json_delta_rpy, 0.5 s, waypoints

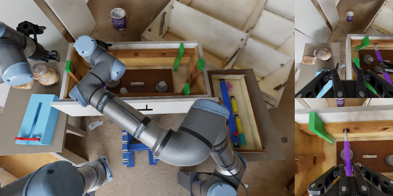R 589 239 736, 24 2 -97, 8 -100 0, 23. L 571 468 854, 34 3 -94, 8 -100 0, 51. Camera 148 6 1476, 37 -1 -93, 4 -100 2

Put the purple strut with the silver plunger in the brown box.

{"right": {"position": {"x": -21.7, "y": -2.5, "z": 17.6}, "rotation": {"roll": -0.2, "pitch": 1.6, "yaw": -0.5}, "grip": 0.00}, "left": {"position": {"x": -0.1, "y": 0.0, "z": -0.1}}}
